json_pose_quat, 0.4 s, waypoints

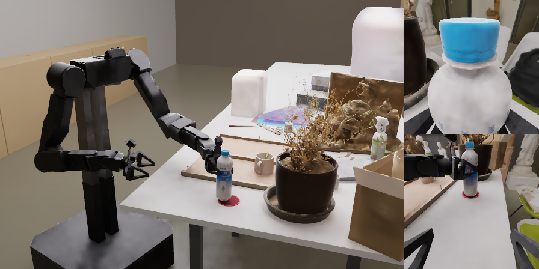R 533 -156 130, 85 49 -20, 50 -87 0, 100. L 795 -3 132, 83 -53 -16, -53 -85 2, 53. Base. Camera 1530 -1164 787, -55 76 -34, 81 59 0
{"right": {"position": [0.533, -0.156, 0.130], "rotation": [0.162, -0.750, -0.201, -0.609], "gripper": 0.100}, "left": {"position": [0.795, -0.003, 0.132], "rotation": [0.188, 0.734, -0.204, 0.620], "gripper": 0.053}, "base": [0.000, 0.000, 0.000]}

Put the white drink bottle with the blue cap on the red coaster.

{"right": {"rotation": [0.161, -0.751, -0.196, -0.610], "gripper": 0.099}, "left": {"position": [0.799, 0.002, 0.120], "rotation": [0.179, 0.736, -0.212, 0.617], "gripper": 0.013}, "base": [0.000, 0.000, 0.001]}
